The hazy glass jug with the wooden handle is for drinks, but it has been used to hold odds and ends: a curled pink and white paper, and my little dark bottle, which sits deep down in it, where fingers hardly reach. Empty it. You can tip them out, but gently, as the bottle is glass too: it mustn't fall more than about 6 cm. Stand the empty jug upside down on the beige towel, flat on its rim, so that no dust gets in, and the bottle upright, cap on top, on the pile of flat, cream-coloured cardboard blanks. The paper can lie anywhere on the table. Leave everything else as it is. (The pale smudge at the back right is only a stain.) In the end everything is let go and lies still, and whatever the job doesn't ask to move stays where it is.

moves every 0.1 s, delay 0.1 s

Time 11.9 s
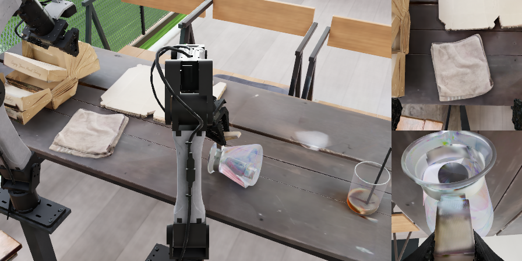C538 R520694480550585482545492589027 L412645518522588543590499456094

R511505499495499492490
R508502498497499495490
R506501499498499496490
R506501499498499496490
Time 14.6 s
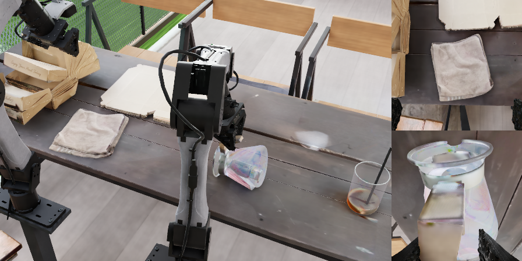C538 R526695477524597493548495588042 L412645518522588543590499456094

R490497506515493527500
R489496507515493527500
R489495507516493527500
R489494507517493526500
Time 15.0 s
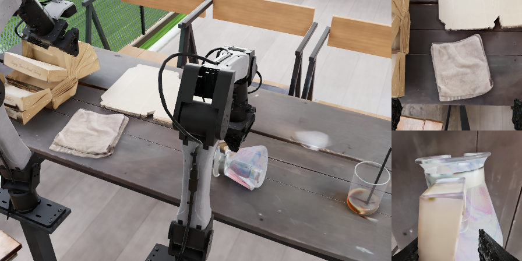C538 R527695476501600503548497588042 L412645518522588543590499456094

R488493507517493526500
R488492508518493526500
R488491508518493527500
R487491507518493527500
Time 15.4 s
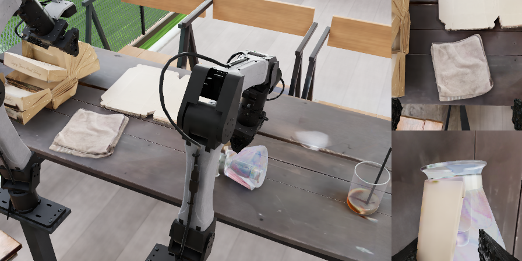C538 R528695476479597515548496588042 L412645518522588543590499456094

R487492506517493528500
R484495505512493522500
R483498504508494517500
R484498505506495512500
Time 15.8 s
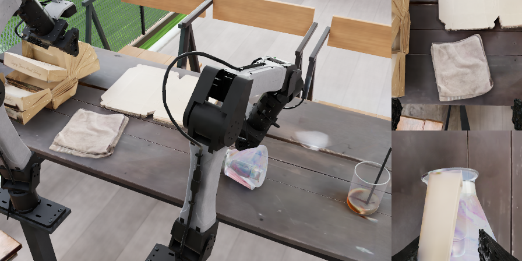C538 R529693476464590525546493589042 L412645518522588543590499456094

R486498504504496510500
R486499503503497509500
R487500503502498508500
R490500502502498507500
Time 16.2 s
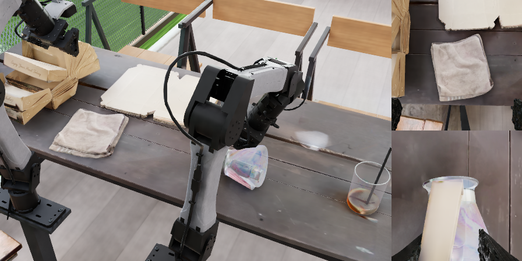C538 R527693477460588527544493589042 L412645518522588543590499456094

R492500501501499505500
R495500500500499503500
R497500500
hold
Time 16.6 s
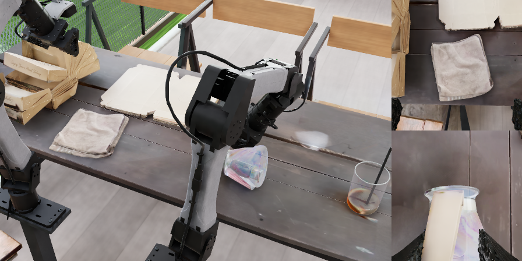C538 R525693478456585527543494590042 L412645518522588543590499456094

hold
hold
hold
R501500500500501500460
R501500500500501500460
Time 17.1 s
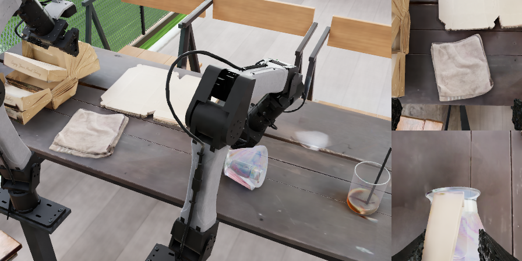C538 R525693477455585527543494590022 L412645518522588543590499456094

R501500501500500499479
R501500501500500499478
R501500501500500499478
R495495503498501493490
R488489506496501487490
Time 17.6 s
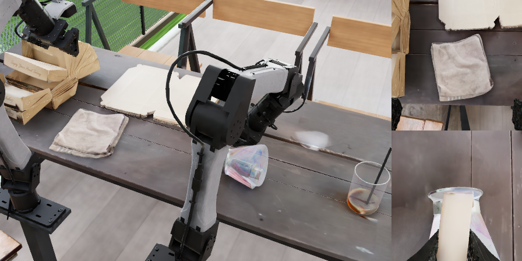C538 R525693477455585527543494590023 L412645518522588543590499456094

R483487507494500482490
R484485507494501479490
R492486505495504479490
R498487505497505480490
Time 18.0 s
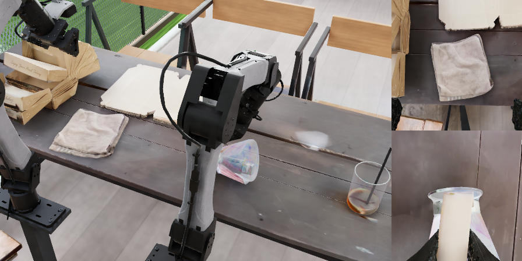C538 R517692480463591519538496592023 L412645518522588543590499456094

R502488505498506481490
R503489505499505482490
R504489505500505483490
R505490505500505484490
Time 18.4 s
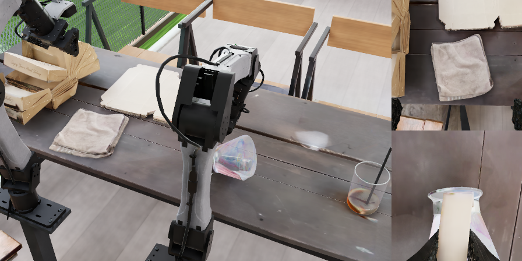C538 R512691481475596513538497592023 L412645518522588543590499456094

R505490505500505484490
R505490505500504484490
R504491506501504484490
R504491506501504484490
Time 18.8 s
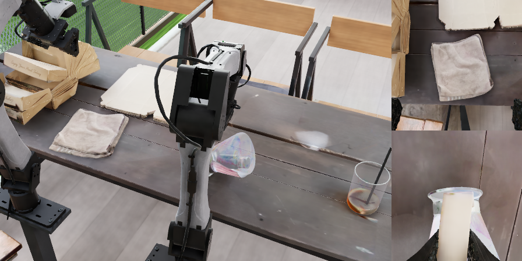C538 R510691482483598510537496593023 L412645518522588543590499456094

R505491506501504484490
R505491506501504484490
R507491506501504484490
R509490507500504484490
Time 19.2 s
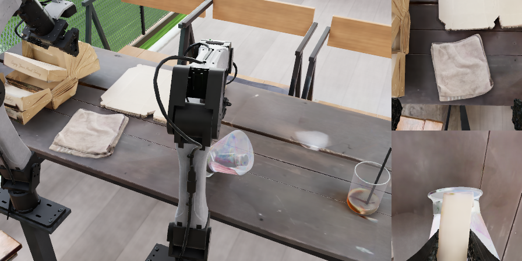C538 R507691482493599508536496593023 L412645518522588543590499456094

R513490506500504484490
R515490505500504484490
R516491503500504484490
R517491501499504484490
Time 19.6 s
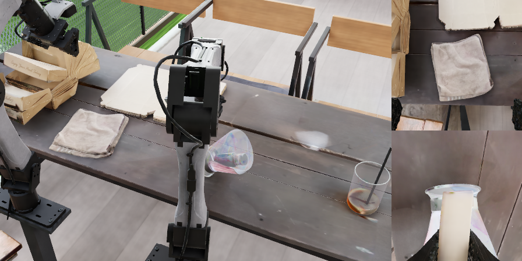C538 R507691483500600506537495593022 L412645518522588543590499456094

R517491501500503486490
R516491502501503488490
R515491502502503490490
R513490503502503491490
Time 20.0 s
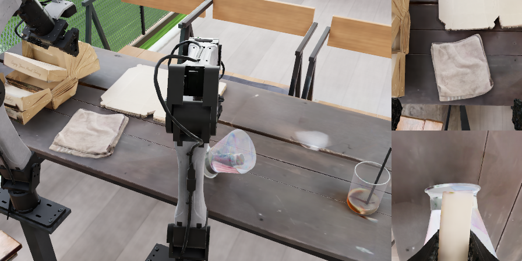C538 R508691482506600503537495593022 L412645518522588543590499456094

R512490503502502492490
R511490504502502492490
R509491504503502493490
R507493504502501495490
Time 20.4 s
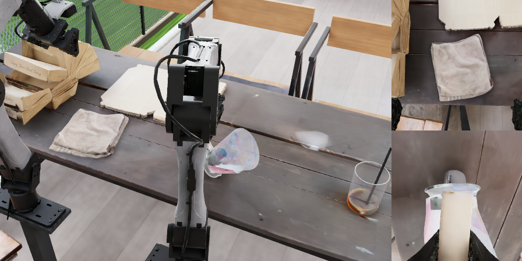C538 R510690482511599504538493592022 L412645518522588543590499456094

R504496502502501497490
R502496502
R501498501
R500498501
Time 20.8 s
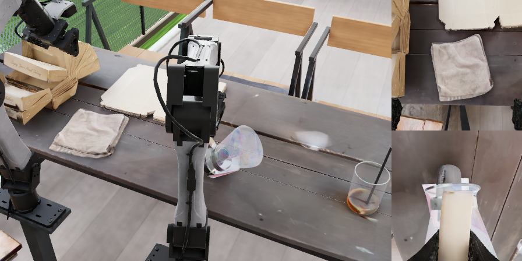C538 R511689483514599504539491592022 L412645518522588543590499456094

R499498501
R499498501
R499498501
R499498501
R500498501
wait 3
R509497498500500498490
R518495494499500495490
R526492491498499493490
R532490488498499492490
R532489487497498493490
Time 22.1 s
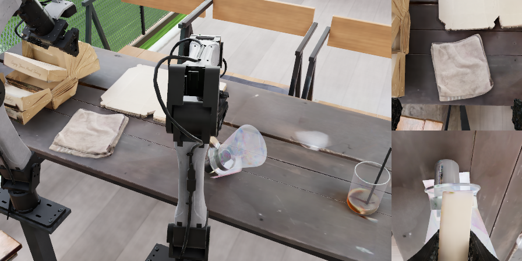C538 R516688482517598504539489591022 L412645518522588543590499456094

R528489487497498494490
R523491488496497495490
R515492490496497496490
R513492491496497497490
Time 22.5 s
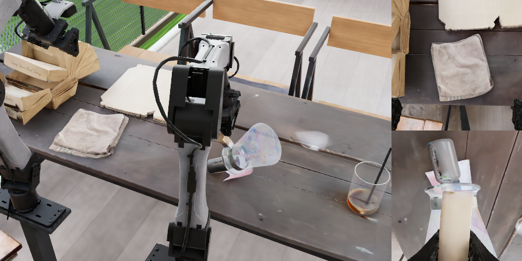C538 R523686480521598503539489591022 L412645518522588543590499456094

R512491491497497497490
R514491491497498498490
R514491490497498497490
R514491490497498497490
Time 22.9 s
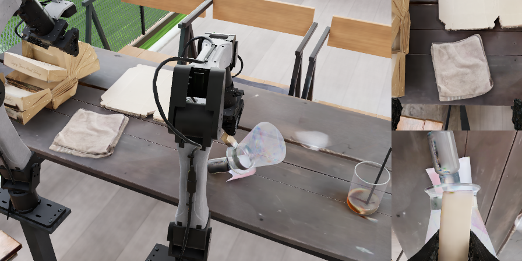C538 R525685479522597503539489591022 L412645518522588543590499456094

R513492490497498497490
R511493491497498498490
R508493492497498498490
R506494494497498498490
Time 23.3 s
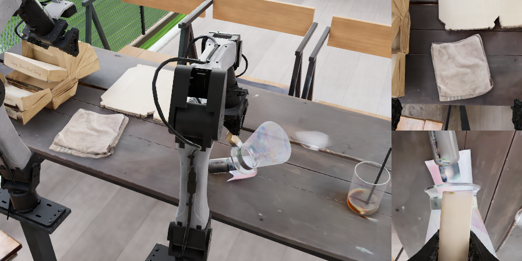C538 R527684478523597502538489592022 L412645518522588543590499456094

R505495494497498499490
R505495494498498499490
R505496494497498499490
R504497494
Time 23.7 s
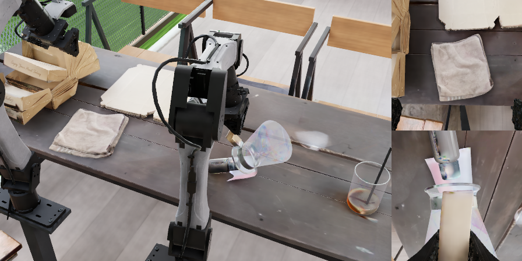C538 R528683477524597502537489592022 L412645518522588543590499456094

R503498496
R501499498
hold
hold
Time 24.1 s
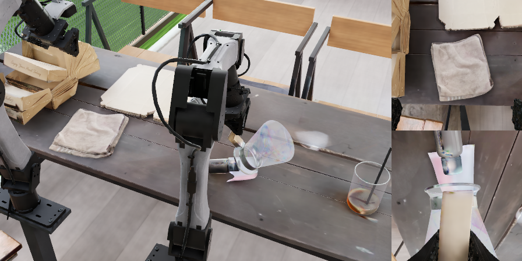C538 R528683476524597500536491593022 L412645518522588543590499456094

hold
hold
R509498497501501500490
R518495494
R521491493503504501490
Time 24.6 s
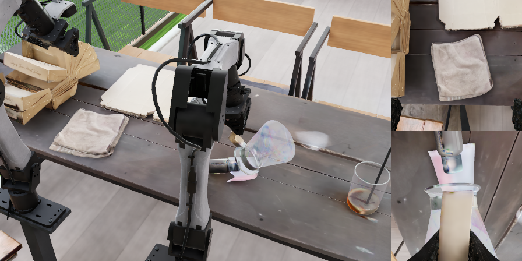C538 R531682475524597500537491592022 L412645518522588543590499456094

R518488495506505502490
R507485499509509504490
R499484502511512507490
R491483506513516510490
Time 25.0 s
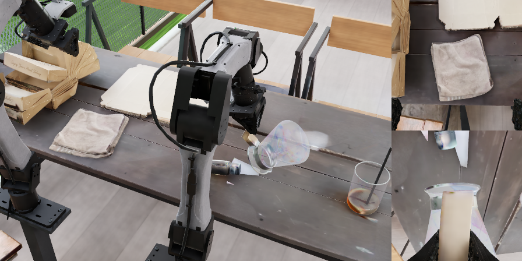C538 R537679473525597502544487589022 L412645518522588543590499456094

R487483508515520512490
R484484509514522514490
R481485510514524516490
R478487512513525517490
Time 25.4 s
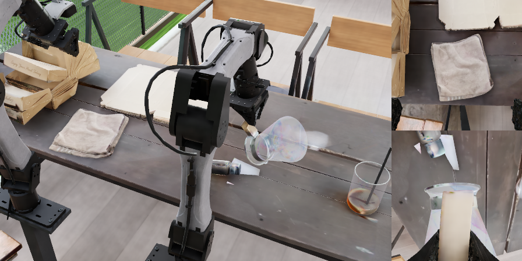C538 R535672474519598511561479577022 L412645518522588543590499456094

R474491514512525518490
R469495517511526519490
R465497520510526520490
R460500523509526521490
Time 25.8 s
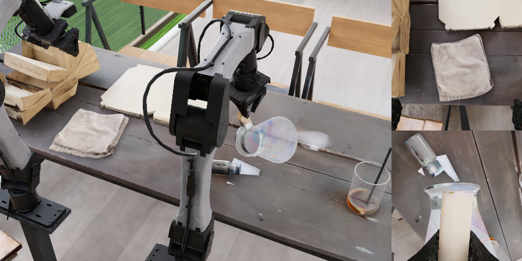C538 R530669476511598517579481558022 L412645518522588543590499456094

R458502526509526522490
R457505527507526523490
R458506527506526523490
R458507528504526524490
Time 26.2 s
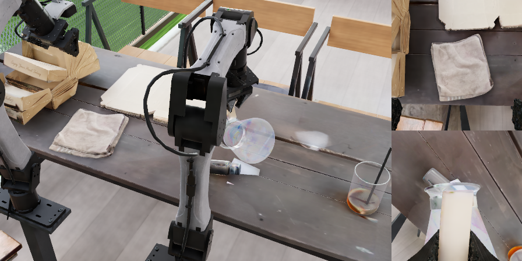C538 R519667481502597522592490537022 L412645518522588543590499456094

R457508530503526524490
R457510532502526525490
R457511532501525525490
R457511534500525526490
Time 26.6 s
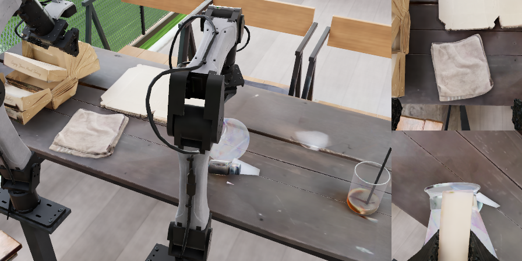C538 R509668485492597524599504515022 L412645518522588543590499456094

R457510535500525526490
R457509536499525526490
R455509536498525526490
R455510535496524527490
